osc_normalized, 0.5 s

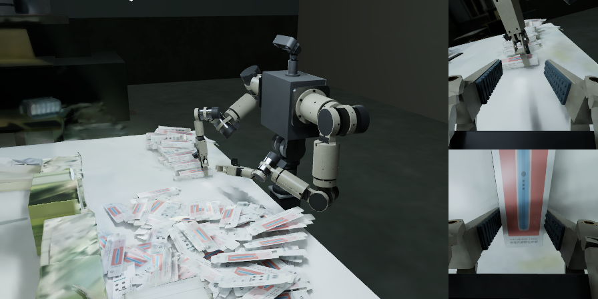R 373 -195 26, -10 3 -99, -6 -100 -2, 49. L 345 2 119, 17 -96 -24, -96 -11 -25, 53. Camera 944 1677 861, -32 -88 -34, -94 34 0

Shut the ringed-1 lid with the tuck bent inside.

[0.000, 0.000, 0.000, 0.000, 0.000, 0.013, -0.65, 0.000, 0.000, 0.000, 0.000, 0.000, 0.000, -0.42]
